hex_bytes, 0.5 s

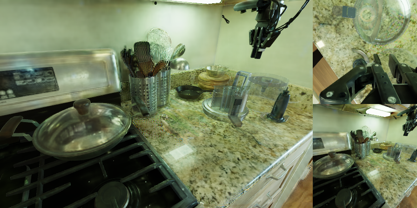R 379 101 606, -4 100 -1, -4 1 100, 20. Camera 366, 0 45 89, 100 1 0

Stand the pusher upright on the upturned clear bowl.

9E07CD9E07F87FE90989A
